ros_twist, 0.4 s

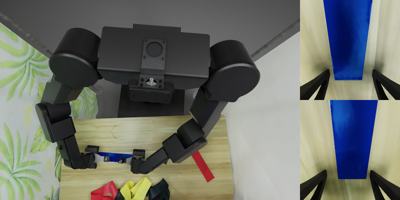R 458 -305 13, 0 0 -100, 100 0 0, 73. L 456 -45 13, -1 0 -100, -100 -2 1, 73. Base. Camera 293 6 1028, -19 -2 -98, -8 100 0

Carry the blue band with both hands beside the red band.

right_twist: {linear: {x: 0.006, y: 0.007, z: 0.002}, angular: {x: 0.01, y: -0.01, z: 0.01}}
right_gripper: {position: 0.074}
left_twist: {linear: {x: 0.001, y: 0.000, z: -0.001}, angular: {x: 0.00, y: -0.01, z: 0.00}}
left_gripper: {position: 0.074}
cmd_vel: {linear: {x: 0.000, y: 0.000}, angular: {z: 0.000}}
